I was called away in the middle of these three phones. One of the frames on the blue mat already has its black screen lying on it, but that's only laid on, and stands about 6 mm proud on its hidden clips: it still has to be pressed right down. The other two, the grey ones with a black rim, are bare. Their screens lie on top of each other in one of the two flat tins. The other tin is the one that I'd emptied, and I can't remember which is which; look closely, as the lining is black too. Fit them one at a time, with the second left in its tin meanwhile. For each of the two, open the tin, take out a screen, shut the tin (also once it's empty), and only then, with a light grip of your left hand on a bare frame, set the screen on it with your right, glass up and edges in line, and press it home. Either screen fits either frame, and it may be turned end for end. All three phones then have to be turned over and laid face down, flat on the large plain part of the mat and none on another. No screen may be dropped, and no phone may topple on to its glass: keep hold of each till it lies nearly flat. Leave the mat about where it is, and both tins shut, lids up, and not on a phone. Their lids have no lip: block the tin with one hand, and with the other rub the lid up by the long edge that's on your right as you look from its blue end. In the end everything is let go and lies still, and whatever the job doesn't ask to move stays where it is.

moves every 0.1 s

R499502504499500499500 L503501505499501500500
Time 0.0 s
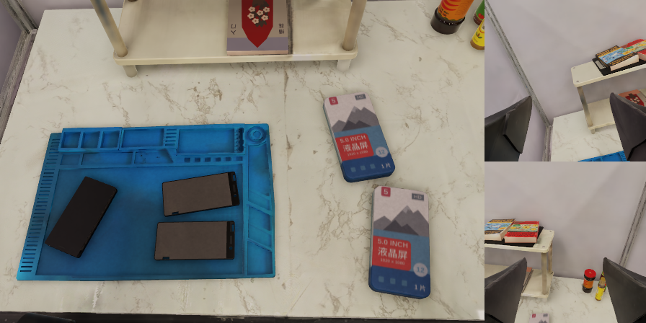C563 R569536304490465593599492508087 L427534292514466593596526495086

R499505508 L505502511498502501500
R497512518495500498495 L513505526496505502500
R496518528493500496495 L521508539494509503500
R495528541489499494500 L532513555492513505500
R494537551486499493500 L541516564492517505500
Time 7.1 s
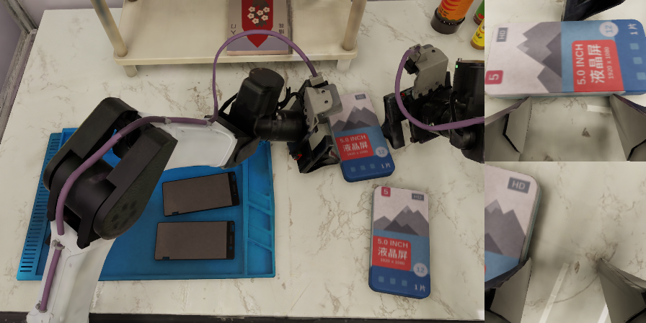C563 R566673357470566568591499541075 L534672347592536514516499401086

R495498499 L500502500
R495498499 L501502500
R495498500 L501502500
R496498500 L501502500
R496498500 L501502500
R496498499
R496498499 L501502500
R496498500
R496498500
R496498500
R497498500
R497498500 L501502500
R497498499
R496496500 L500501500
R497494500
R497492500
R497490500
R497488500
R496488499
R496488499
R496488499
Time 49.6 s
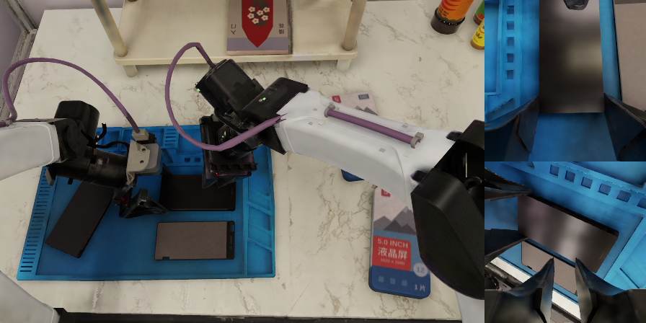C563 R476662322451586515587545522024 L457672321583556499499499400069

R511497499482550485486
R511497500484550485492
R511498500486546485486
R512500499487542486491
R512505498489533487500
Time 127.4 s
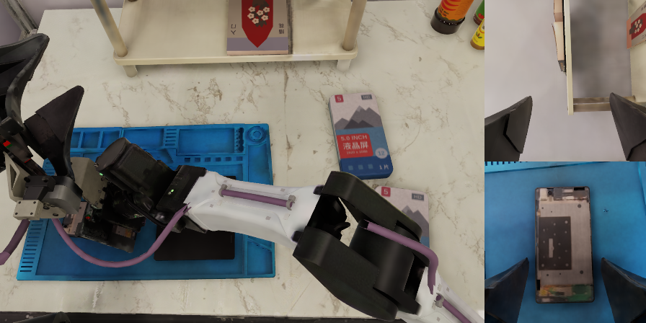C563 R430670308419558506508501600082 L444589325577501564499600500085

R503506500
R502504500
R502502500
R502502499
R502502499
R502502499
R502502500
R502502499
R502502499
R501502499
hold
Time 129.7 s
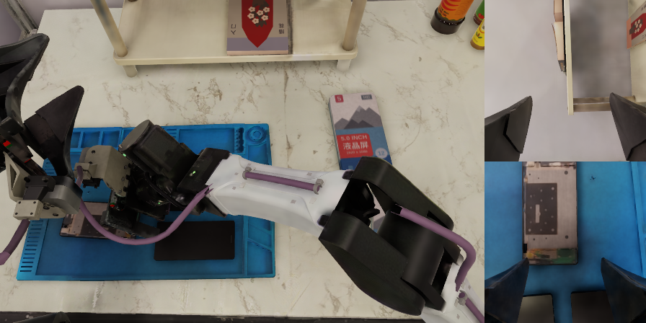C563 R444668313423564504507502600082 L444589325577501564499600500085

R579462530504494498500
R580467520502492497500
R571472508502491498500
R563476502501490499500
R537489498503491502500
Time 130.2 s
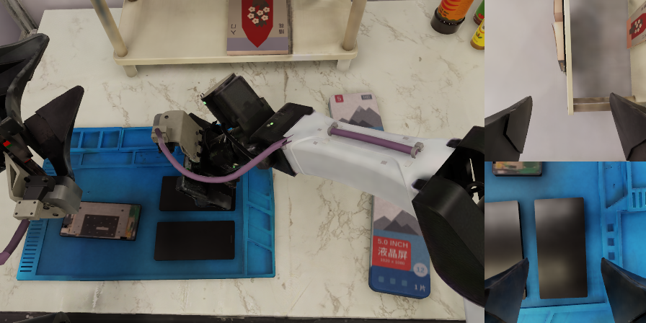C563 R473663322427569501504502600082 L444589325577501564499600500085

R514500497504493504500
R498505497505494505500
R491505500505496506500
R489501504505497507500
R489502504504497506500
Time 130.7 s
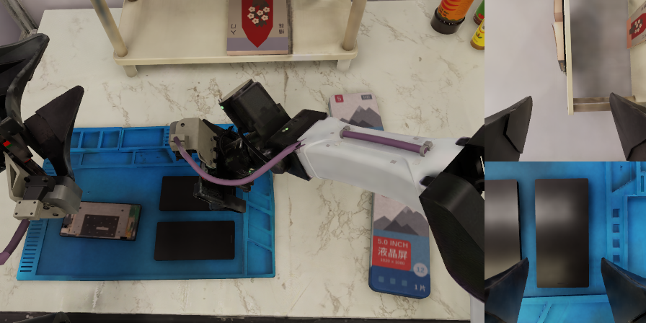C563 R476666321426567500501501600082 L444589325577501564499600500085

R491503502503497504500
R493503501502498503500
R494500500502498503500
R495499500502498503500
R495498499502498503500
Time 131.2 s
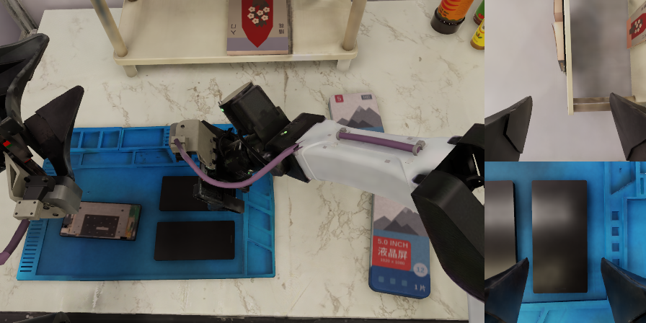C563 R475668322425566501501500600082 L444589325577501564499600500085

R495498499502498502500
R496498499502498502500
R496498499
R497498499
hold
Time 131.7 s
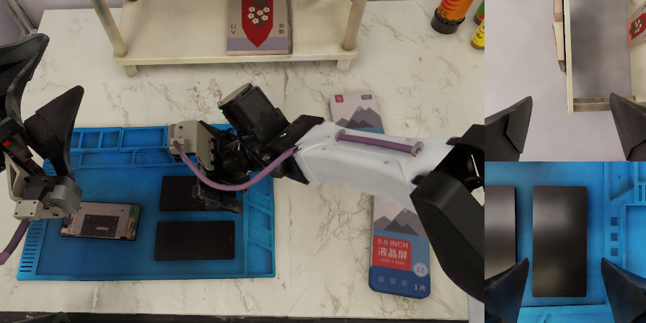C563 R474667322424565501499498600082 L444589325577501564499600500085

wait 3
R500502499
R500503499499500499500
R499507498498501499500
R499510498498501498500
R499513498498501498500
R500513498497502498500
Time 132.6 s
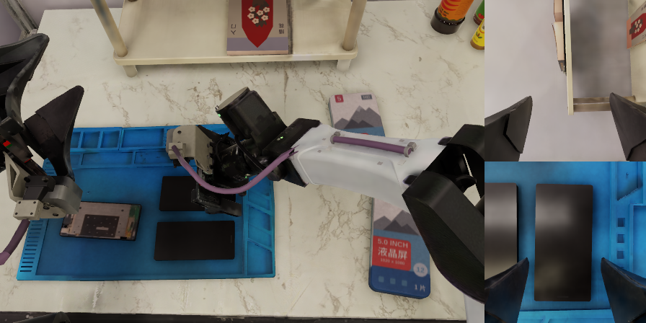C563 R473670321425566499498499600082 L444589325577501564499600500085

R501510499498502498500
R501508500498502498500
R501505501
R501504501
R501503501
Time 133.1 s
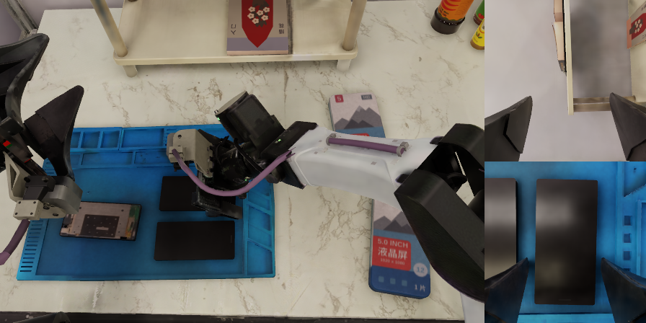C563 R473672320425567498498500600082 L444589325577501564499600500085

R501502502
R500502502
R500501502
R501501502
hold
R500499502
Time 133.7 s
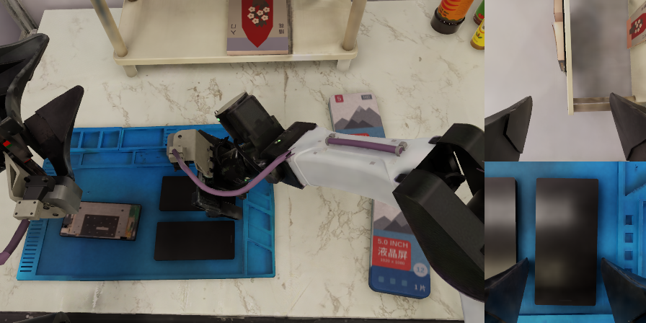C563 R473673320426567498498501600082 L444589325577501564499600500085

hold
R500500502
hold
hold
R501500502501501500473
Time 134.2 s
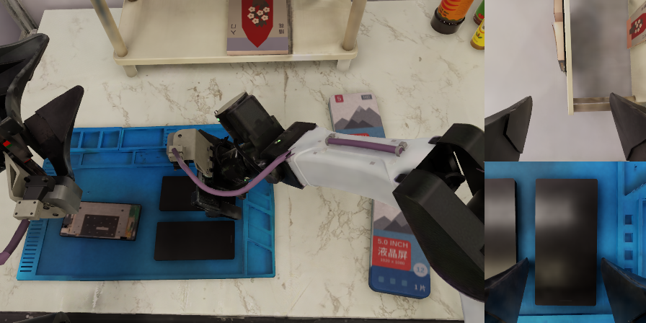C563 R473672320426567499499501600079 L444589325577501564499600500085

R501500502501501500473
R500500501500500500481
R500500500500500500487
R500500500500500500487
R500500500500500500487
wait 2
R500497500
R500495500
R499488501502500502490
R498482502503500503490
R503471502503500503490
R507460502504500504490
R512451503499503507490
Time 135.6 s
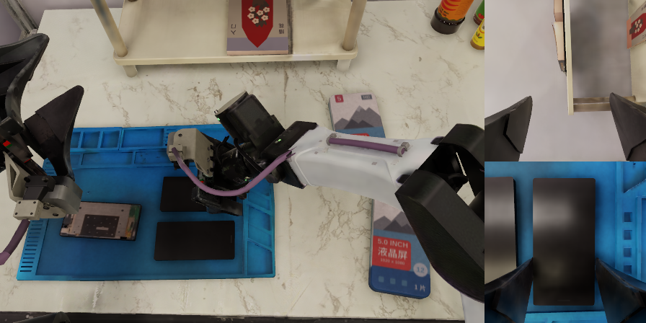C563 R474672320426567499500501600069 L444589325577501564499600500085

R513444504495507510490
R512449509487513515490 L501504504
R510459509480518519490 L501509507500501500500
R506469508472521522490 L504522514500504500500
R501471507469522525490 L506535521499506499500
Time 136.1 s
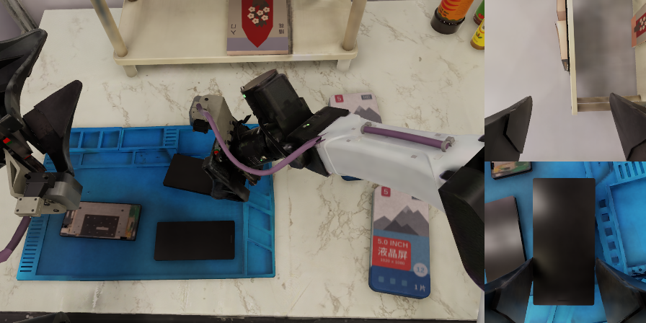C563 R479663324419559504521522595069 L444589327577500564499600502085

R498462509466521529490 L512559525497509499500
R498456511465521531490 L519571523498512499500
R503453510463518532490 L526575510501514500500
R508452508461516532490 L531573498504515500500
R514451505459512532490 L533562481508515501500
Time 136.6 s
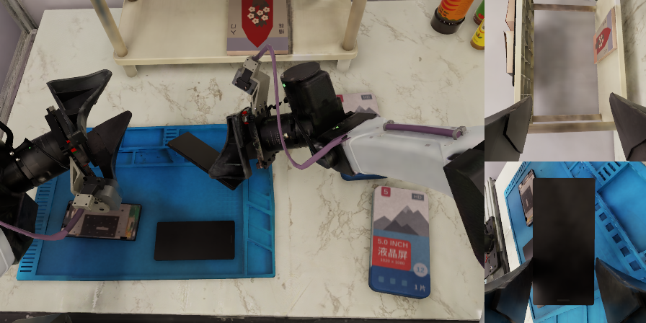C563 R480656328408539509534564569069 L449619336583504555501600491085

R519451502458509531490 L533555471510516501500
R525451498458505530490 L537538468510519500500
R529454494458502528490 L541524471511522500500
R530460491463498524490 L545506480511524500500
R529465489467496520490 L544498486509525499500
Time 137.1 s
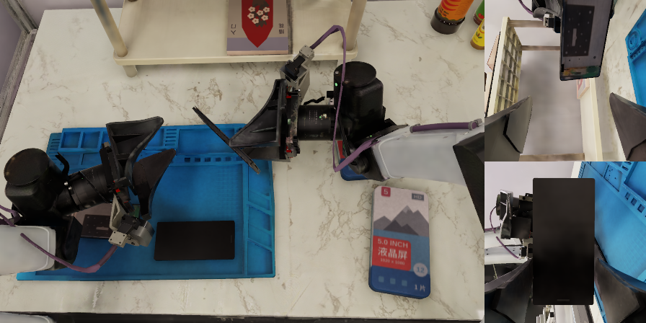C563 R490643330401512510513598516069 L464639329594503534500600493085

R523471488477495515490 L541493493507524499500
R518476488484495511490 L537492499506522499500
R512483490492495507490 L533495498503518500500
R509489493497496505490 L529499496501515500500
R507493495500497503490 L523502496500510500500
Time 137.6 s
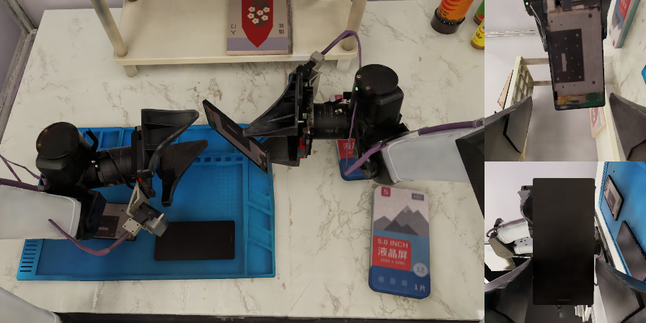C563 R494637328400503506502600497069 L477635330599500513500600501085

R507496496 L518505497498506500500
R507498497 L512506496497504501500
R507498498503499501490 L509502497
R506499498 L505501499
R504499498 L504502499
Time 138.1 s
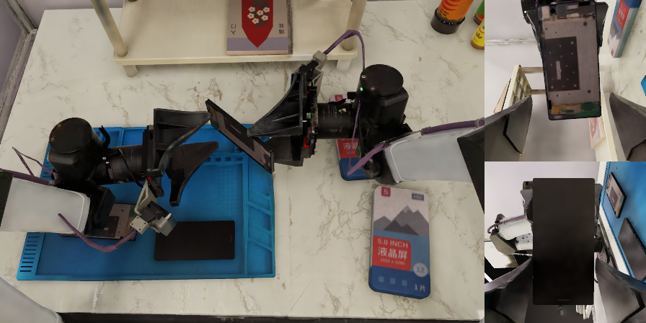C563 R495637327400501504501600497069 L480636330600500509500600500085

R501499498 L503502498
R500498499 L503502498
L503501498
L502500499
hold
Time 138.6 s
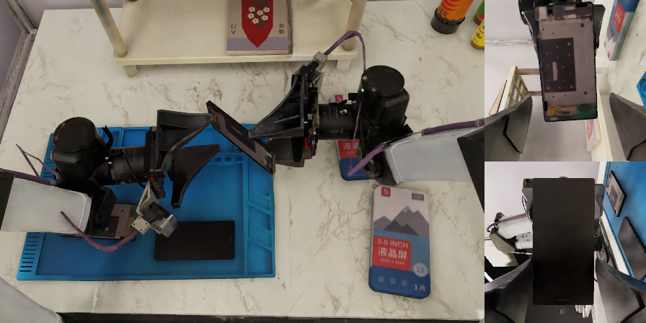C563 R495637327400501504501600497069 L481637330600501508499600498085

L500497500
L500497500
L500497500
L500497500
hold
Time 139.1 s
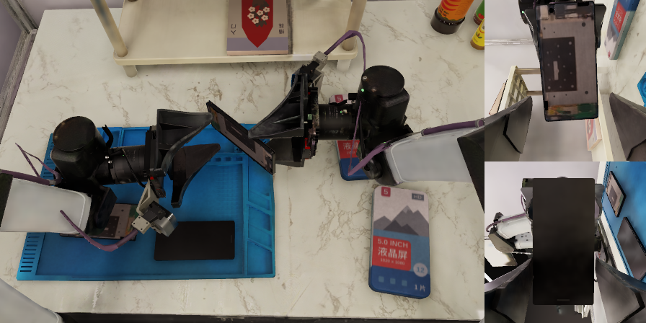C563 R495637327400501504501600498069 L481637330600501508499600498085

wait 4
L502501500
L504502500
L508503501
L511504503
L512504505
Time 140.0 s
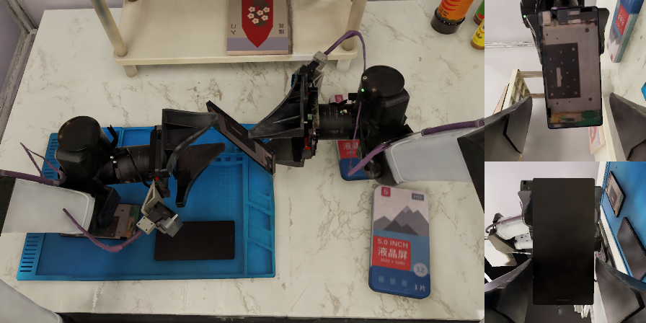C563 R495637327400501504501600498069 L484636329600501507499600499085

L513505506
L510507506
L507507506
L503508505
L501509504
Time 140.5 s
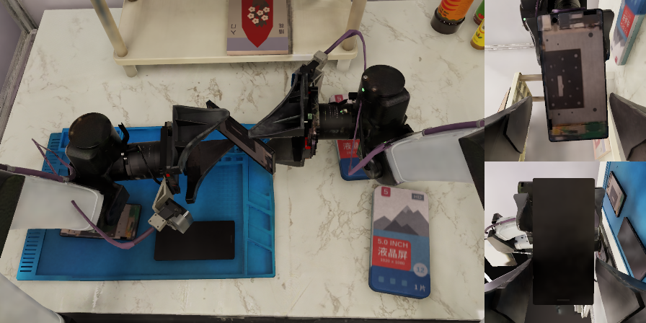C563 R495636327400501504501600498069 L487635330600501507499600501085

L500509503
L500509502
L500507501
L500503501
hold
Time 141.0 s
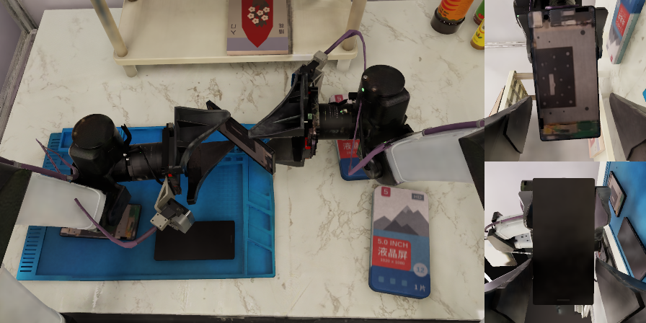C563 R495637327400501504501600498069 L487638331600501508499600499085

hold
hold
hold
L500501500499500500469
L500501500500500500469
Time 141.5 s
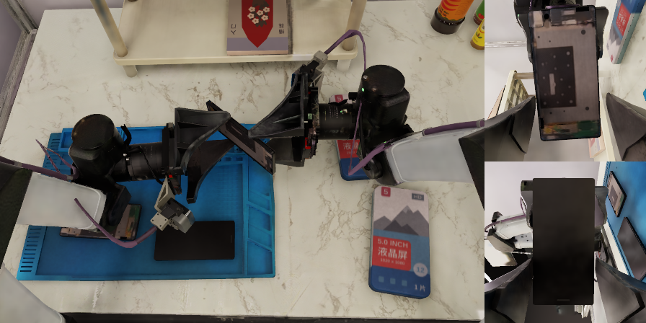C563 R495637327400501504501600498069 L487637331600501508499600499074

L500501500500500500478
L500502499499500500486
L500502499499500500486
L500502499499500500486
L500502499
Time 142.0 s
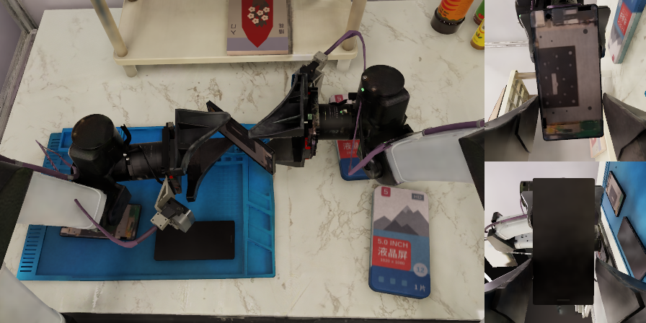C563 R495637327400502504502600497069 L487637331600501508499600500070

hold
R500499500500500501518
R500499500500500501518
R500499500500500501516
hold
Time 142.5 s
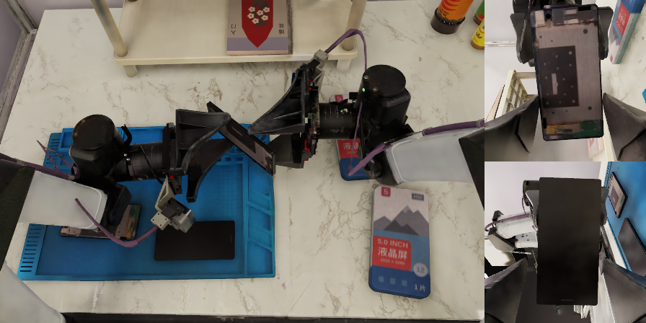C563 R495636327400501504501600499086 L487638331600501508499600498070

hold
R500503500
R500503500
R503503502499501499500
R507503504
R517503511499503499500
